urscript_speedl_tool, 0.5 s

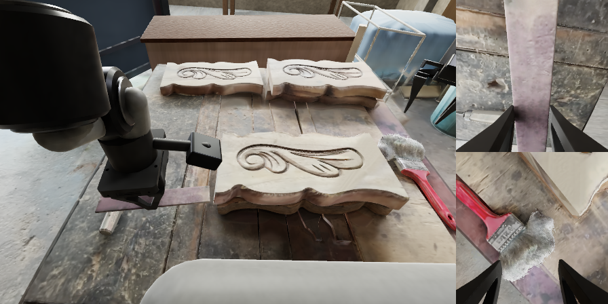R 399 273 373, -20 95 -22, -73 0 68, 53. L -116 300 192, 1 100 -1, 10 -1 -100, 30. Base. Camera 407, 1 72 69, 100 -1 0

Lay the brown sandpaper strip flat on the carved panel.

speedl(in_tool([0.000, 0.000, 0.000, 0.00, 0.00, 0.00]), a=5) # right
rq_move(103) # right
speedl(in_tool([0.110, -0.032, 0.007, -0.01, -0.01, 0.03]), a=5) # left
rq_move(185) # left
set_base([0.000, 0.000, 0.001])
